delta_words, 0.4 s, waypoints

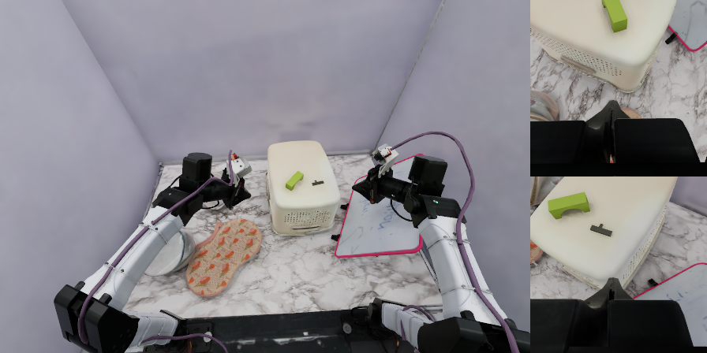R 272 545 420, -56 39 73, 80 5 59, 0. L -72 553 403, 77 45 46, 52 -1 -86, 0. Camera 822, -2 76 65, 100 3 0

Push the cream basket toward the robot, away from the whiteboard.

R right 17 up 1 away 9 cw 4 tipright 2 L left 8 down 15 away 6 tipnear 2 ccw 1 tipleft 2
